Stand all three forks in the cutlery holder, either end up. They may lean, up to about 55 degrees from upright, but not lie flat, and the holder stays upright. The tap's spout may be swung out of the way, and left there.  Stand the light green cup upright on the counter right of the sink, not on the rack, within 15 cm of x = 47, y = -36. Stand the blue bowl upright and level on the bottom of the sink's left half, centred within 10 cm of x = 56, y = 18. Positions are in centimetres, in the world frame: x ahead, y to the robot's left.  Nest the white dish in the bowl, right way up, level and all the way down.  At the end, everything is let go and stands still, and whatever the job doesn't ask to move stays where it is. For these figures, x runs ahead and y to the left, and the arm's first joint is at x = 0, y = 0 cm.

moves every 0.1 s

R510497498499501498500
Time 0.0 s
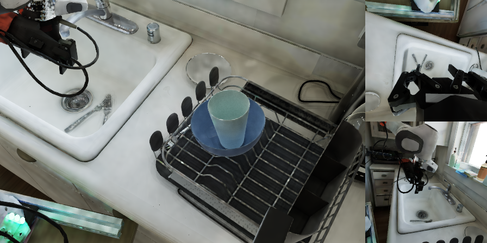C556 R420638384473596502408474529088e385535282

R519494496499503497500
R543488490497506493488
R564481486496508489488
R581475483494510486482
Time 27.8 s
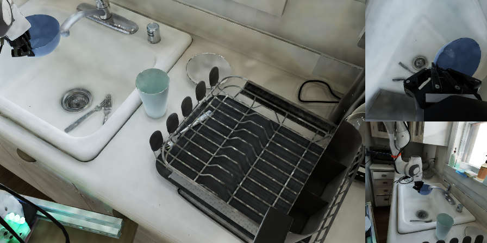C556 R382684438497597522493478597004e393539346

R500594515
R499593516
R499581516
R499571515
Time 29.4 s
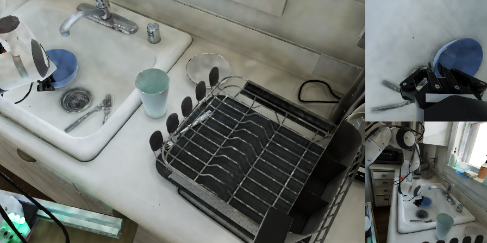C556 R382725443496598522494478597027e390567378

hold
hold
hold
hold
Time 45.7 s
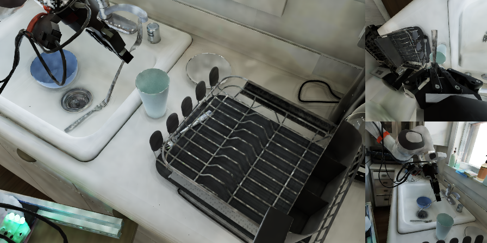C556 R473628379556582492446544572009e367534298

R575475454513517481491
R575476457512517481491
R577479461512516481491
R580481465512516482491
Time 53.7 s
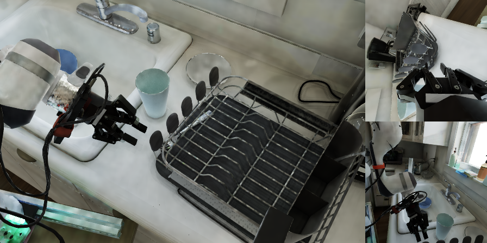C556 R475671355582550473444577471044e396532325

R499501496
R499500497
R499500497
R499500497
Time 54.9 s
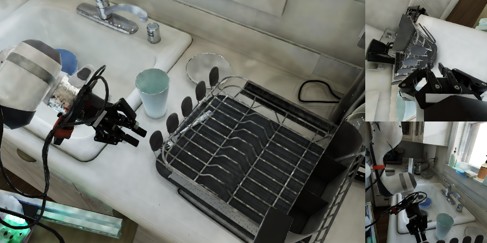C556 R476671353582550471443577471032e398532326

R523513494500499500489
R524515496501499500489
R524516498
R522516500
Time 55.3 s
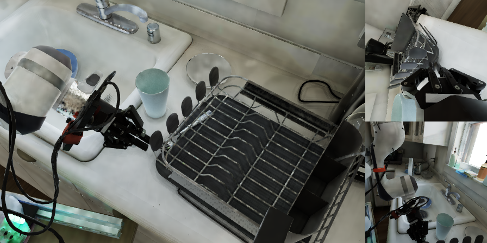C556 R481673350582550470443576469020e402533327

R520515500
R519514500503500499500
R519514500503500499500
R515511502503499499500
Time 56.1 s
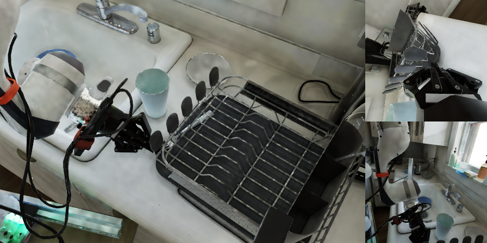C556 R486677349581550470442576469004e409535329

R507504503503499499494
R505506502
R505506502
R505506502
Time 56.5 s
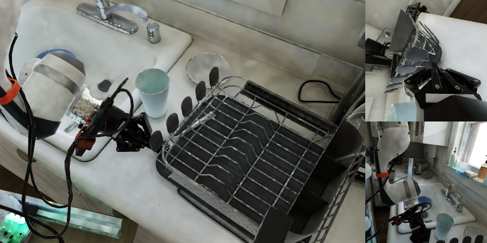C556 R487677349582549471443577470001e409535329

R503506502
R497502505
R491499509501498501499
R483498514501493501499
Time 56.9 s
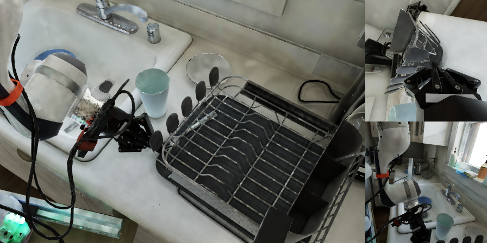C556 R488677349583549472444577470001e409535329

R476497520501488501499
R474489519501487501499
R474482515501488501499
R481464511501492501499
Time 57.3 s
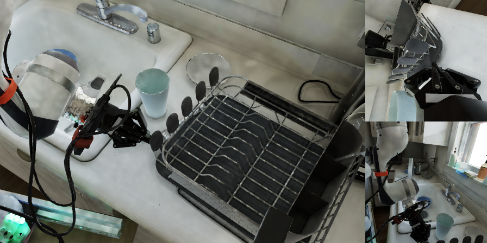C556 R483676355584551480446577466001e405534327

R489447508500494500499
R497426509499496498499
R501412508499498498499
R501408507
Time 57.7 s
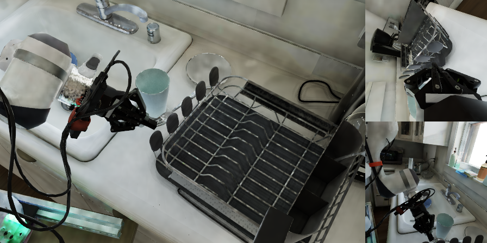C556 R485661359584551483446576464001e390531319

R500409507
R496425505
R494441502
R492464498
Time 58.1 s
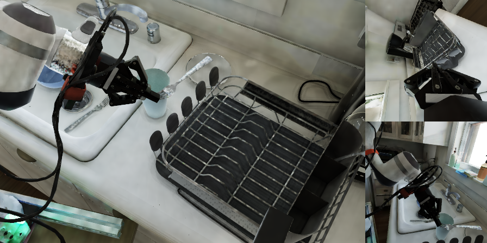C556 R488640362585549483448578464001e374531308

R490482497
R490493497
R490497497
R490497498
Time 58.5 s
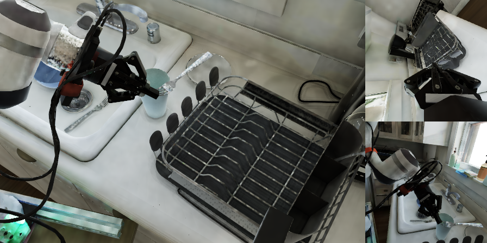C556 R487638362585549483448578464001e371532306

R491497498
R492496499
R495496498
R497497498
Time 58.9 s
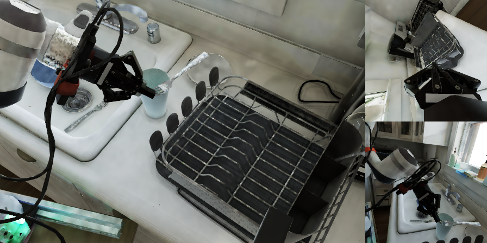C556 R485637361585550484448577463001e369532304

R499498499
hold
hold
R501502501
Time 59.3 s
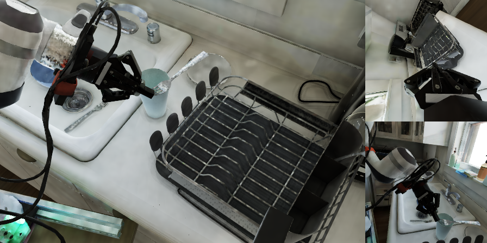C556 R485636361585550484448577463001e367533303

R501502501
R501502501
R501502501
R501502501
R501502501
R501502501
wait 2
R502499501
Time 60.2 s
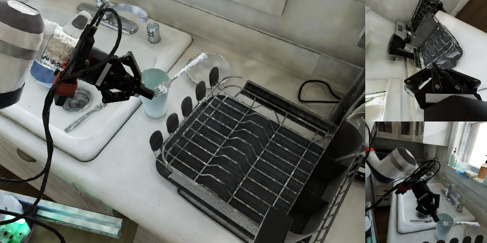C556 R485637361585550484447577463001e368533303

R502498501
R502498501
R504493497497500501499
R505489491494499502499
R510477479487498506499
R513465468481497508499
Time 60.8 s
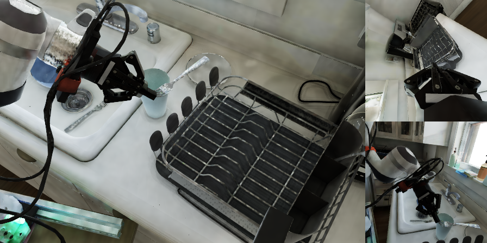C556 R487635358583553481445571457001e367533302

R516453458475496510499
R517445451472495510499
R517443447470495511499
R517444446469495512499
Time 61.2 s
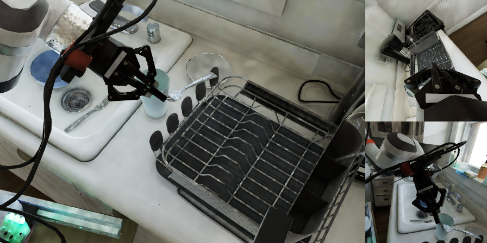C556 R493620345578555469440550438001e362535296

R522448448469495513499
R526452450469495513499
R535457453469496514499
R541461455469496514499
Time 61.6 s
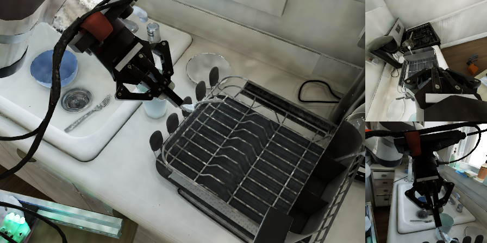C556 R501606331573553457439521423001e362536293

R552467458469496514499
R561471461469496514499
R572475463468496513499
R581478465468497513499
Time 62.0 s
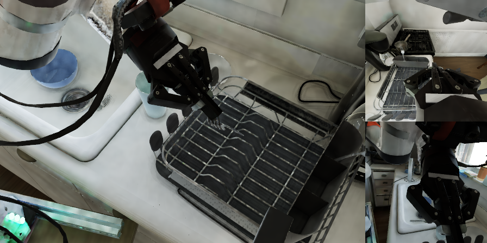C556 R517597319568549446443490419001e372532299

R587481468468497513499
R590482471468497512499
R584484475471497511499
R576485479474497509499
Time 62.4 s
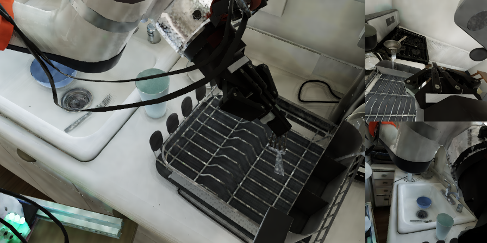C556 R540593310565541436449461423001e391530309

R558492484480498507499
R544497489485499505499
R527504494490499502499
R516509497493499501499
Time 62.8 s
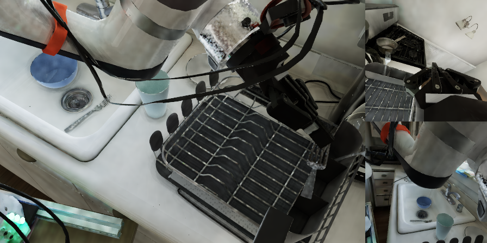C556 R552595306563536432453449428001e404532314

R509514497495499500499
R506517497
R508523495500500500499
R510529493502500501499
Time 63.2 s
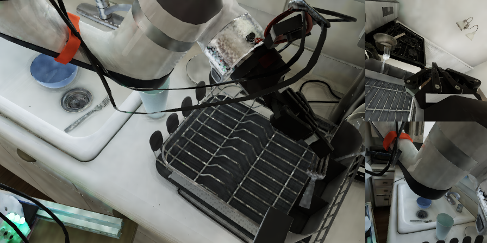C556 R553601305562536431454445430001e408533316

R513534492503499502499
R515537491504499503499
R516537492505499503499
R517537493505500503499
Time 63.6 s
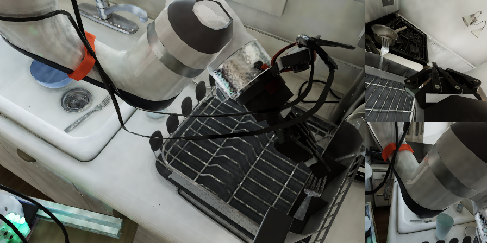C556 R556613302561541432457445428001e414535317

R516533494505500503499
R514529496505500502499
R511518499505500501499
R507509501504500500499
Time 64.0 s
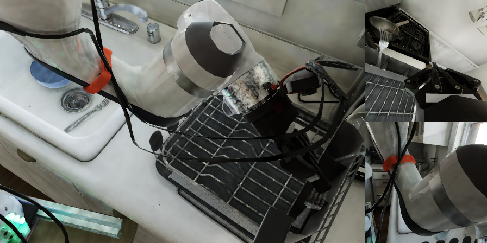C556 R559621300560545433460445427001e419537319

R505503502503500499521
R504500502503500499521
R503500501503500499518
R503500501503500499508
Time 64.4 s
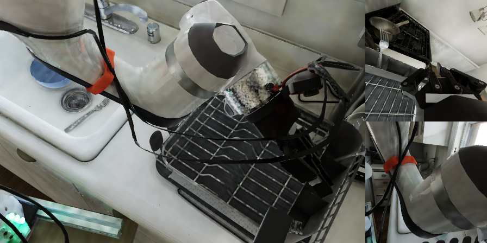C556 R560621300560545433459445427023e420537319

R502501501503501499500
R502501502
R502502502
R502502502
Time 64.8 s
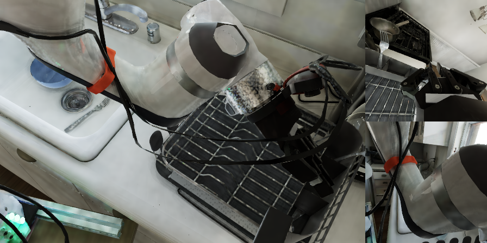C556 R560621300559546434459446426022e420537319

R501501501
hold
hold
hold
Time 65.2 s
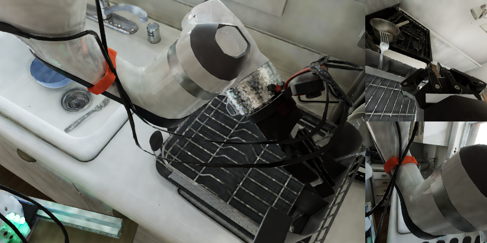C556 R560622300559546434458448426022e420537319

hold
hold
hold
hold
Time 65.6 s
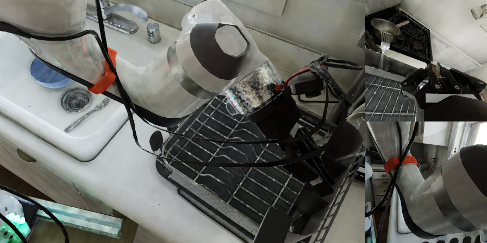C556 R560622301560546434458448426022e420537319

hold
R493494506
R487488513
R476481526501501500500
R464475534502503499500
R450481548507508498500
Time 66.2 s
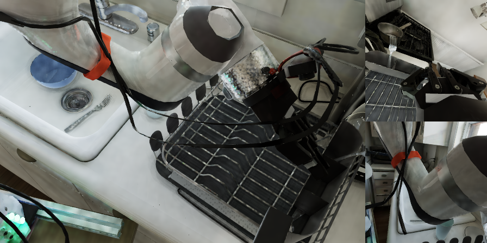C556 R557618309559548435456451424022e417536319

R438490557512513498500
R432499563517517497500
R430505565520520496500
R431507564521521495500
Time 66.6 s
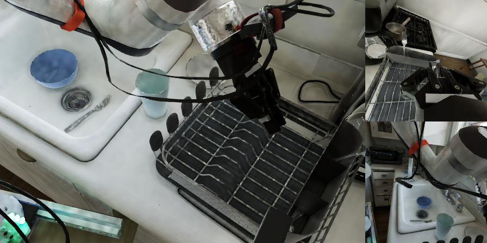C556 R541618330551558437443468425022e410534321

R432508562521522494500
R433508561521522494506
R434507561521523494506
R436506562521523494505
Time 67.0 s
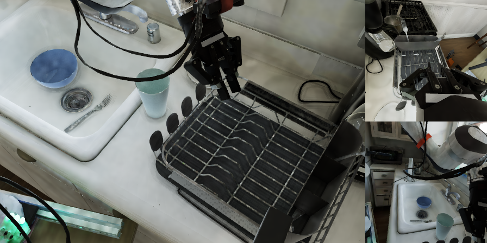C556 R523623352541571443426489434028e406533323

R438505563521523494500
R444508563521523494500
R449511562521523494500
R457518560521523494500
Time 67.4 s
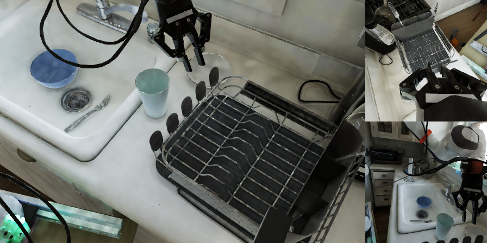C556 R506627374533582453413508452028e404533325

R464525560521523494500
R475535562522522494500
R483544563522522494500
R493553562522522494500
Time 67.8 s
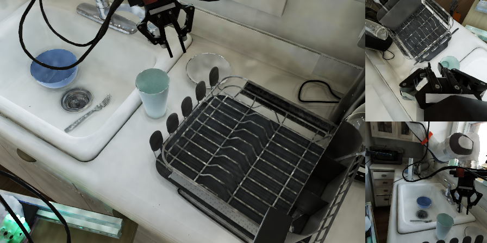C556 R498637393530590468406523476028e405535330

R500560562521522494500
R506563561521522495500
R508565560521521495500
R509558553518518496500
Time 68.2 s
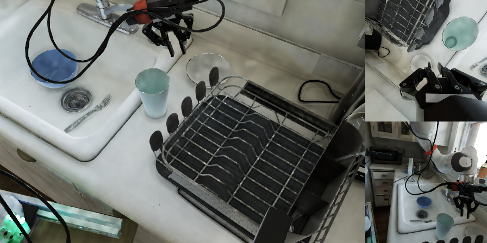C556 R498655411529594483405530503028e413540338

R509550546515516496500
R508536534510512497500
R507525525507509497500
R505513514504505497500
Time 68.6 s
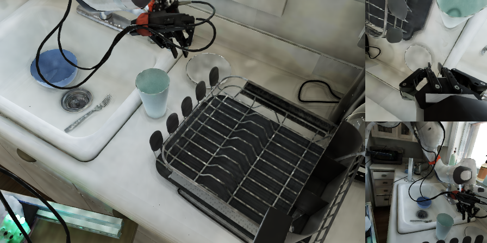C556 R500667422529595492407530520028e419545345

R503505507501502497500
R502500502
R501498500
hold
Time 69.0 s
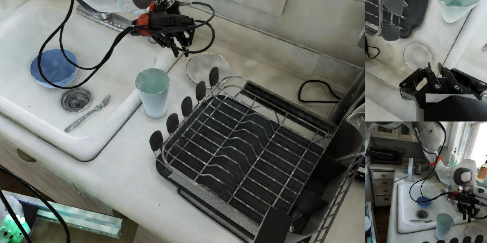C556 R501668424530595493407531522028e420546346

R501500498
R500500498
R500500498
R500500497
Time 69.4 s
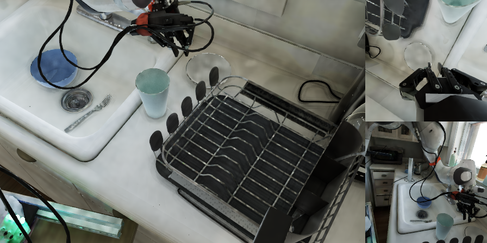C556 R500668424531595492408532521028e419546347

R501500497
R500501497
R500501497
R499501498
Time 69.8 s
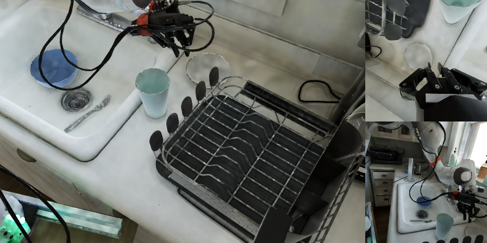C556 R501668423532594492408533521028e419547347

R499500498
R499500499
hold
R501507498
R503515497
R506524497
R509530498
R511530501
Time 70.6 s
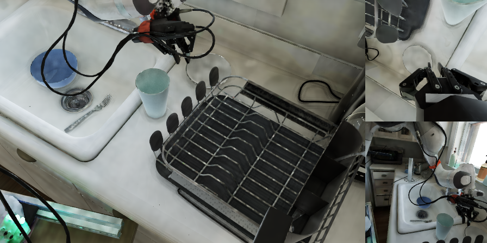C556 R502674421531594490408533521028e421548349

R512528502
R511523504
R512518506
R510510507
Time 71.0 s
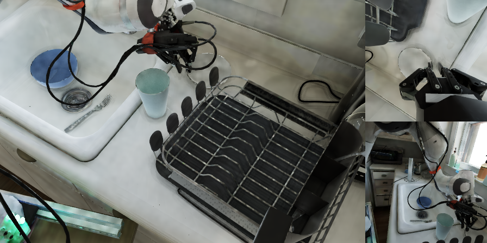C556 R503681420531595490408532520028e424551351

R509505508
R508502508502500499472
R507501508502500499472
R507500508502500499475
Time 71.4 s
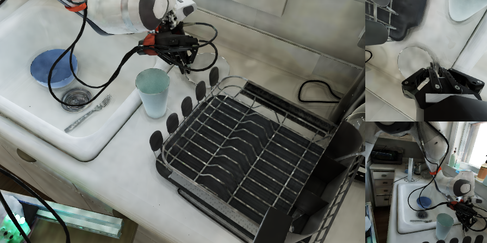C556 R504682420531594490408533521012e424552352

R506501507502500499485
R504503505502500500492
R502505504501500500493
R502505504501500500493
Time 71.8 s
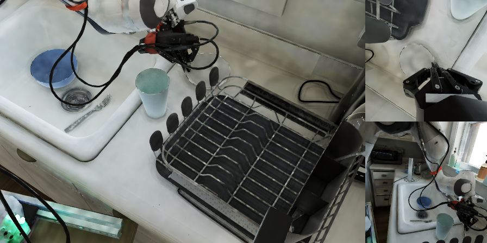C556 R505681421532594490408533521007e424552352

R502505504
R501497507
R500490509
R498475510
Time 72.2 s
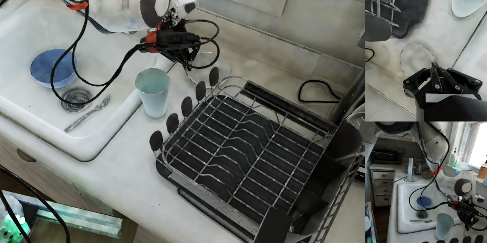C556 R506680422532594491408534521007e424552352

R496461510
R494451507
R491443503499500502495
R489447499499499503500
